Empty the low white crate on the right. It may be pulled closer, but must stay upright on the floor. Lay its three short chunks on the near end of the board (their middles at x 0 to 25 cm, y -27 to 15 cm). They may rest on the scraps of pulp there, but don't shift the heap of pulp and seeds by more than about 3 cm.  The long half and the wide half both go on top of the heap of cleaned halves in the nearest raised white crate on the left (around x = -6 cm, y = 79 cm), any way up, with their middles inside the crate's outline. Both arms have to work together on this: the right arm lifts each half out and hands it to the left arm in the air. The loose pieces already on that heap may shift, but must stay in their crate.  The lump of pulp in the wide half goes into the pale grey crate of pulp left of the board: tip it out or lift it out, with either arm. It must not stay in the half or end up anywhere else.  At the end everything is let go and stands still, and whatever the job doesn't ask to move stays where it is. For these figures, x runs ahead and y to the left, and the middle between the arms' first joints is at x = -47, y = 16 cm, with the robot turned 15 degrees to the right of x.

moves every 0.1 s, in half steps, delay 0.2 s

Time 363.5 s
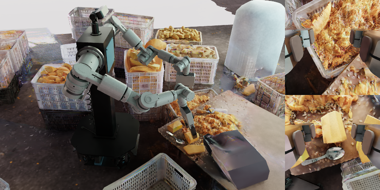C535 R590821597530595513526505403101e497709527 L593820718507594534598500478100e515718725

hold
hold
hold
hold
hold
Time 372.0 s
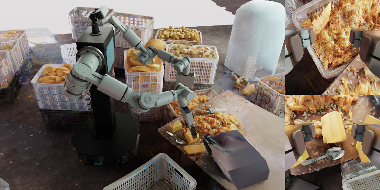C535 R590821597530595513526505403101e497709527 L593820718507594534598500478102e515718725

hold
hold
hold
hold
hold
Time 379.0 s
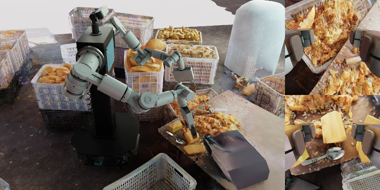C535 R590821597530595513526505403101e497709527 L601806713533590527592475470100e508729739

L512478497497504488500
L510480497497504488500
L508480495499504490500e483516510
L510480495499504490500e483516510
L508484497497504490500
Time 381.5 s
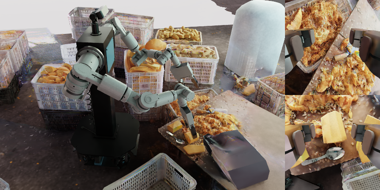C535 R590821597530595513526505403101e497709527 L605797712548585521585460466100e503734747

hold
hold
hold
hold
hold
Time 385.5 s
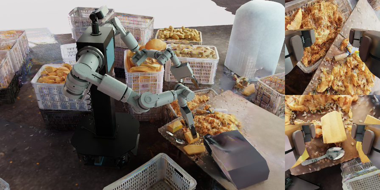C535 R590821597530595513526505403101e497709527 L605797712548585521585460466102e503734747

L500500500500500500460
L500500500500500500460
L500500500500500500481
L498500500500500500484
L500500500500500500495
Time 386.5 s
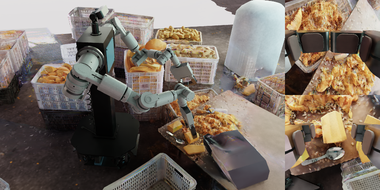C535 R590821597530595513526505403101e497709527 L605797712548585521585460466000e503734747

hold
hold
hold
hold
hold
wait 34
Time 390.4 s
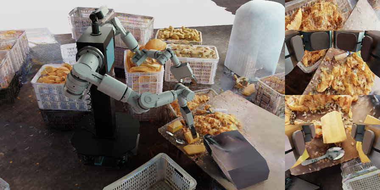C535 R590821597530595513526505403101e497709527 L605797712548585521585460466000e503734747

hold
hold
hold
hold
hold
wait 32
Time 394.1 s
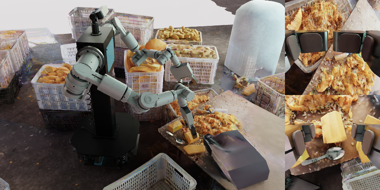C535 R590821597530595513526505403101e497709527 L605797712548585521585460466001e503734747

hold
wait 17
L500500500500500500540
L500500500500500500540
L500500500500500500540
L498500500500500500540
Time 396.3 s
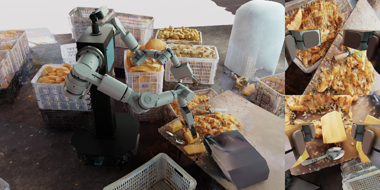C535 R590821597530595513526505403101e497709527 L605797712548585521585460466043e503734747

L500500500500500500540
L500500500500500500528
L500500500500500500512
hold
hold
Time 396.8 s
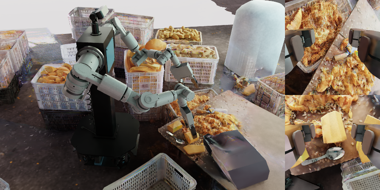C535 R590821597530595513526505403101e497709527 L605796712548585521585460466102e503734747

hold
hold
hold
hold
hold
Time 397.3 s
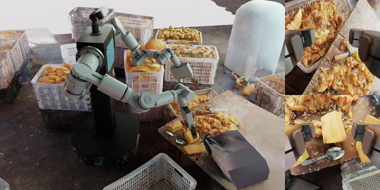C535 R590821597530595513526505403101e497709527 L605796712548585521585460466102e503734747

hold
hold
hold
hold
hold
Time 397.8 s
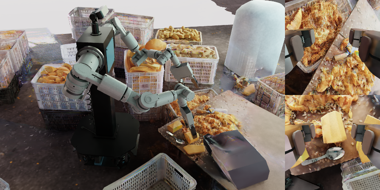C535 R590821597530595513526505403101e497709527 L605796712548585521585460466102e503734747

hold
hold
hold
hold
hold
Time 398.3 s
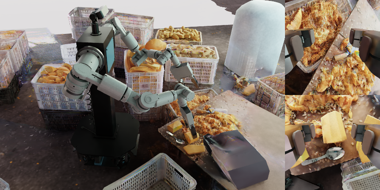C535 R590821597530595513526505403101e497709527 L605796712548585521585460466101e503734747

hold
hold
hold
hold
hold
hold
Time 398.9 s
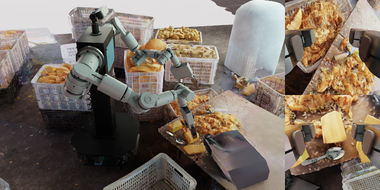C535 R590821597530595513526505403101e497709527 L605796712548585521585460466102e503734747

hold
hold
hold
hold
hold
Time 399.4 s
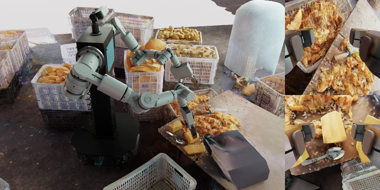C535 R590821597530595513526505403101e497709527 L605796712548585521585460466100e503734747

hold
hold
hold
hold
hold
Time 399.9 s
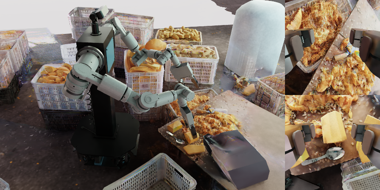C535 R590821597530595513526505403101e497709527 L605796712548585521585460466101e503734747

hold
hold
hold
hold
hold
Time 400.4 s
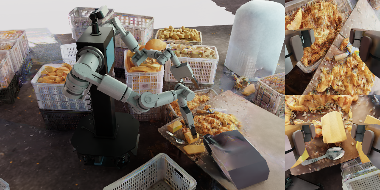C535 R590821597530595513526505403101e497709527 L605796712548585521585460466102e503734747

hold
hold
hold
hold
hold
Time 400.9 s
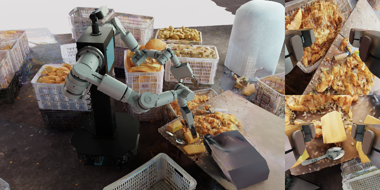C535 R590821597530595513526505403101e497709527 L605796712548585521585460466102e503734747

hold
hold
hold
hold
hold
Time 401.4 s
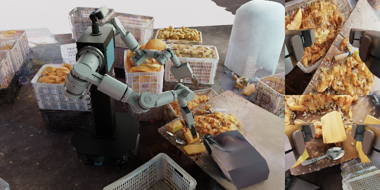C535 R590821597530595513526505403101e497709527 L605796712548585521585460466102e503734747

hold
hold
hold
hold
hold
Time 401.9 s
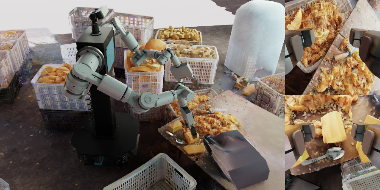C535 R590821597530595513526505403101e497709527 L605796712548585521585460466101e503734747

hold
hold
hold
hold
hold
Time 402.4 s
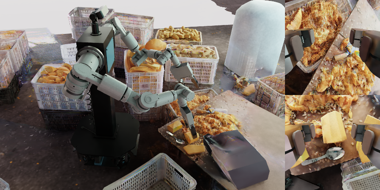C535 R590821597530595513526505403101e497709527 L605796712548585521585460466100e503734747

hold
hold
hold
hold
hold
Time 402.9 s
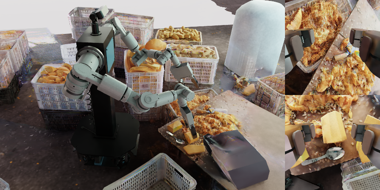C535 R590821597530595513526505403101e497709527 L605796712548585521585460466101e503734747

hold
hold
hold
hold
hold
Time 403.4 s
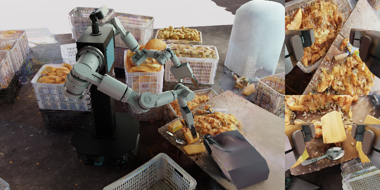C535 R590821597530595513526505403101e497709527 L605796712548585521585460466102e503734747

hold
hold
hold
hold
hold
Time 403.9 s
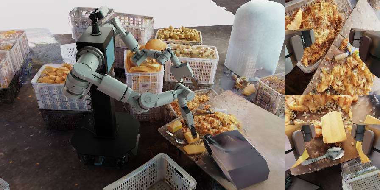C535 R590821597530595513526505403101e497709527 L605796712548585521585460466102e503734747

hold
hold
hold
hold
hold
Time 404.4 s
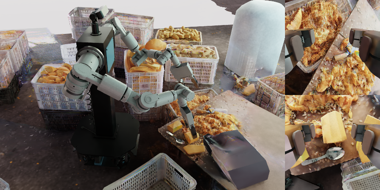C535 R590821597530595513526505403101e497709527 L605796712548585521585460466101e503734747

hold
hold
hold
hold
hold
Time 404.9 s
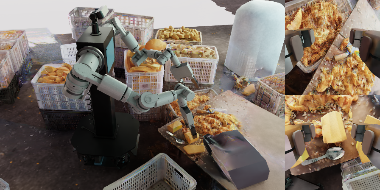C535 R590821597530595513526505403101e497709527 L605796712548585521585460466100e503734747

hold
hold
hold
hold
hold
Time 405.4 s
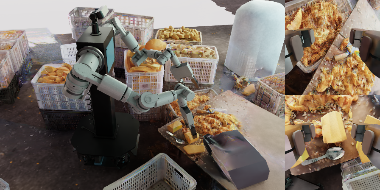C535 R590821597530595513526505403101e497709527 L605796712548585521585460466101e503734747

hold
hold
hold
hold
hold
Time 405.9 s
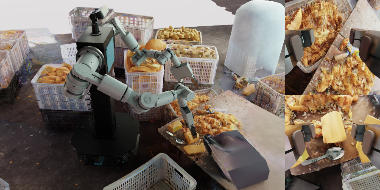C535 R590821597530595513526505403101e497709527 L605796712548585521585460466102e503734747

hold
hold
hold
hold
hold
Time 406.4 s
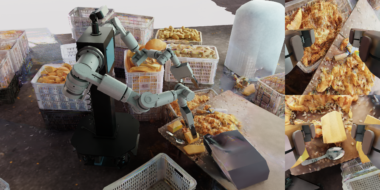C535 R590821597530595513526505403101e497709527 L605796712548585521585460466102e503734747

hold
hold
hold
hold
hold
hold
